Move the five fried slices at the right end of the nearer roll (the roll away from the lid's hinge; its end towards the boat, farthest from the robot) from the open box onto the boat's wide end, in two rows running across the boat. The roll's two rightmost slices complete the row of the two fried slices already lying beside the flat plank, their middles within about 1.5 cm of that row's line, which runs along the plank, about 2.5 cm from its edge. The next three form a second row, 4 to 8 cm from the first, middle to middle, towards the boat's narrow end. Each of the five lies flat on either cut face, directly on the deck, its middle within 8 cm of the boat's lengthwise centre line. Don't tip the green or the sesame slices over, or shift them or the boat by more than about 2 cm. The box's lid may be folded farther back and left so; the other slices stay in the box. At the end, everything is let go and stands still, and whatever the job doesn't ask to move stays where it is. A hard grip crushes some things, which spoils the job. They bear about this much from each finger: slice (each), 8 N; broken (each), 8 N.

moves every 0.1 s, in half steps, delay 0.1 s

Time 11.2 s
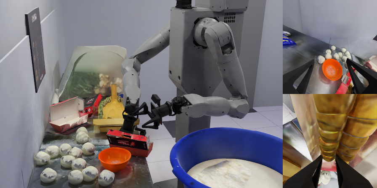C520 R478725656478597505478500402035e489649759 L497664599410519461457472586089e633681680

R482444503
R485422500
R492408515495508491500
R493406533493514483500
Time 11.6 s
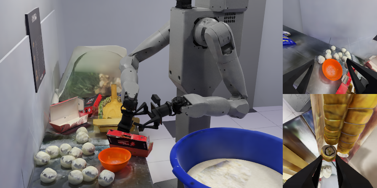C520 R476716658480598506478502403035e485646763 L497664599410519461457472586089e633681680

R495422566491524469500
R500440590488530460500
R497456601485534456500e488492627
R503478608486534454500e500494634
